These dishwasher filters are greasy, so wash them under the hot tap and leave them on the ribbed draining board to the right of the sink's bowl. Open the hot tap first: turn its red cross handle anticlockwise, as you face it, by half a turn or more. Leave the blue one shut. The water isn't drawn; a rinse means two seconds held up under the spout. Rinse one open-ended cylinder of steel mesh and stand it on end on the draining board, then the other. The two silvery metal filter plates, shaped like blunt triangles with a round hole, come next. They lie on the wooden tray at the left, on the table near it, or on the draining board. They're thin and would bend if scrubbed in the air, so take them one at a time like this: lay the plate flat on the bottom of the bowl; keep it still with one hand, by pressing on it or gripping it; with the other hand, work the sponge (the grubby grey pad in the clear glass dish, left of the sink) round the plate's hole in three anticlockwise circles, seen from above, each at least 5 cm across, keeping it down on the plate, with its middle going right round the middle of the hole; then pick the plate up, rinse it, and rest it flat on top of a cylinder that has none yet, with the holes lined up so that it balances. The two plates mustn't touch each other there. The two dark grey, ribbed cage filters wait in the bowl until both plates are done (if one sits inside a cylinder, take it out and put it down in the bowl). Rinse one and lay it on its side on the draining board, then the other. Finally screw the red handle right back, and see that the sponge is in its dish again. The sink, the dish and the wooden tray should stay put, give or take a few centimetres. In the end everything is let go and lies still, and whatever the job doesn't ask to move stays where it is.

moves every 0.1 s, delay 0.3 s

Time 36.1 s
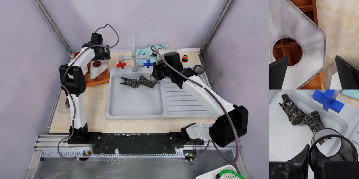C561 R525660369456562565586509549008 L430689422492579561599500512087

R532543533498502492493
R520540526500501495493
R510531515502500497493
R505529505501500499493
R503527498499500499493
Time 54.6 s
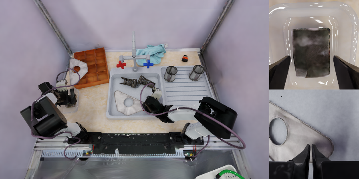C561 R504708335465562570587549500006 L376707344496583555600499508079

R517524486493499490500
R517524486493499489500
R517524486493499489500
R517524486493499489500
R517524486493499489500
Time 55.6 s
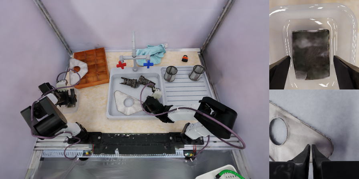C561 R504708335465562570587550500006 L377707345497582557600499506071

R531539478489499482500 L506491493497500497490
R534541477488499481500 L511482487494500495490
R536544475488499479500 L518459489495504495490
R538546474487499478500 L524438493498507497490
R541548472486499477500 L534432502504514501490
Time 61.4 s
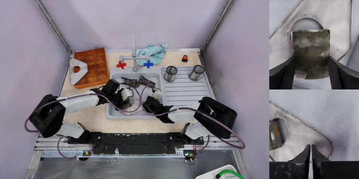C561 R504708335464561571586550500005 L474704331557580517528500404056

R561562460480498467500 L534502515497493502490
R560562459480497467500 L530501526498494501490
R561562460480498467500 L525500535500495500490
R560562459480497467500 L512499543501496500490
R560562459480497467500 L503497550503496499490
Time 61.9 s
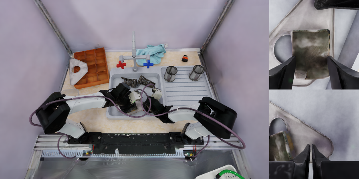C561 R504708335464561571586550500005 L485704330553583516531499405056

R560562459480497467500 L488496552504496499490
R560562459480497467500 L475495554507497500490
R560562459480497467500 L463494550510496502490
R560562459480497467500 L454495544511495504490
R560562459480497467500 L451496525510496505490
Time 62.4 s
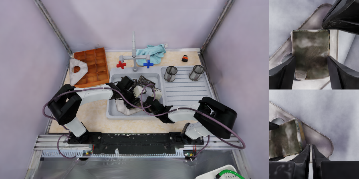C561 R504708335464561571586550500005 L489704337557582507529488405056

R561562459480497467500 L445498512510496507490
R560562459480497467500 L447499497509495508490
R560562459480497467500 L460497484507496506490
R560562459480497467500 L477498476506497505490
R560562459480497467500 L488499472505497505490
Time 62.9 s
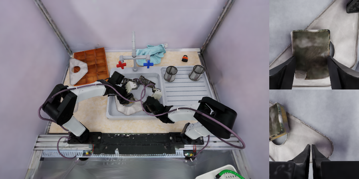C561 R504708335464561571586550500005 L475704342557581513531492405056

R560562459480497467500 L504500475505496504490
R561562459480497467500 L515500478504495504490
R561562459480497467500 L524501489503493503490
R560562459480497467500 L530503497502492502490
R560562459480497467500 L533502511501491501490
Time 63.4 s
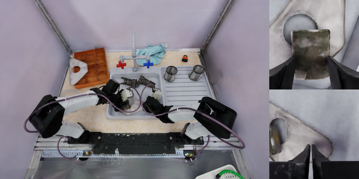C561 R504708335464561571586550500005 L473704329555582513528497404056

R560562459480497467500 L536501521501492500490
R560562459480497467500 L533498533501494499490
R560562459480497467500 L535494544504496496490
R560562459480497467500 L531489556507497493490
R560562459480497467500 L528484567511497489490
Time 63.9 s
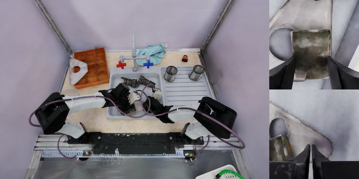C561 R504708335464561571586550500005 L480705327548587512532496405056

R560562458480497467500 L519482572514498486490
R559562458479497468500 L518481570518498487490
R559563457479496468500 L509480575522498488490
R559562457479496468500 L509480571524497491490
R558562456479496468500 L495479566524497492490
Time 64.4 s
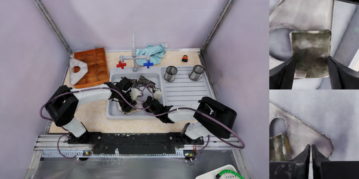C561 R505708336466560572587550499005 L481705329546589498532482407056

R558562456479496468500 L483480560523497494490
R558562456478496468500 L472482544520497497490
R559562456478496468500 L464486523516498499490
R559562456478496468500 L469487500513499499490
R558562456478496468500 L477487490512500498490
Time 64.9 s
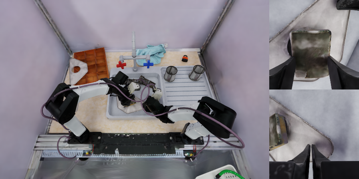C561 R505708336466560573587550499005 L478704342552585508533488406056

R558562456478496468500 L490488485511499498490
R558562456478496468500 L501489483511498498490
R558562456478496468500 L516491485510498498490
R558562456478496468500 L524492489510496498490
R558562456478496468500 L532492503510493498490
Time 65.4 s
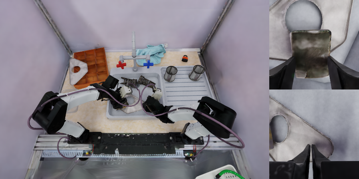C561 R505708336466560573587550499005 L468704332552585509531491405056

R558562456478496468500 L537493513510491498490
R558562456478496468500 L540494524508490498490
R558562456478496468500 L543494532506490497490
R558562456478496468500 L540492542505492496490
R558562456478496468500 L535492550506494495490
